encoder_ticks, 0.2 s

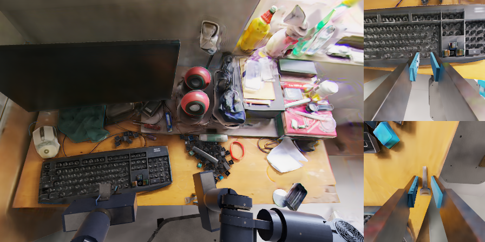R joints 153 -124 15 46 54 -88 -18, 342 47 0, 0 11 -99, -100 -6 0, 22. L joints -102 -96 134 -132 14 128 -35, 402 318 71, 39 0 -92, 0 -100 0, 20. Camera 386 182 735, 32 -15 -93, -12 -99 12
3787,637,2221,2566,2666,1045,1838,22,883,958,3575,544,2210,3499,1652,20

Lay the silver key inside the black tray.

3787,637,2220,2565,2666,1046,1838,2,883,958,3575,544,2210,3499,1652,20
